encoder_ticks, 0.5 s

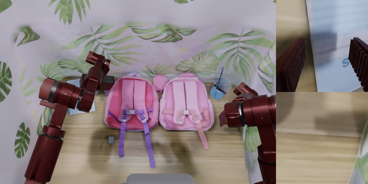R joints 43 109 63 104 -127 -41 130, 381 -412 90, 1 -2 -100, 3 -100 2, 92. L joints 162 -106 -75 -53 6 -57 -22, 583 313 32, -5 40 -91, -12 91 40, 40. Camera 55 45 1228, 40 1 -92, 0 -100 -1
2535,3286,2759,3235,601,1581,3529,92,3896,844,1195,1449,2111,1397,1799,40

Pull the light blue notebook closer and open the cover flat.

2535,3286,2759,3235,601,1581,3529,92,3885,857,1150,1411,2187,1459,1839,40
